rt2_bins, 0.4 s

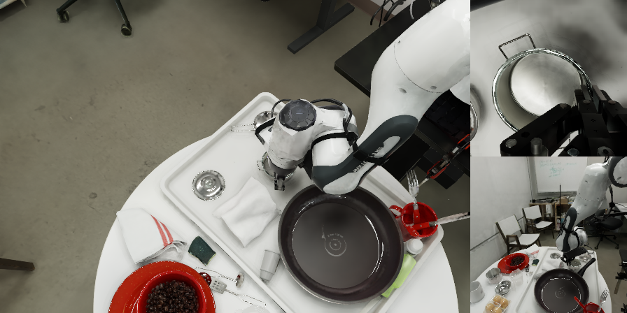R 509 -202 46, -3 -4 -100, 77 64 -5, 7. Camera 890 32 1025, -31 -33 -89, -73 69 0

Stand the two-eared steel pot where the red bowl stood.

0 152 85 139 128 128 128 255
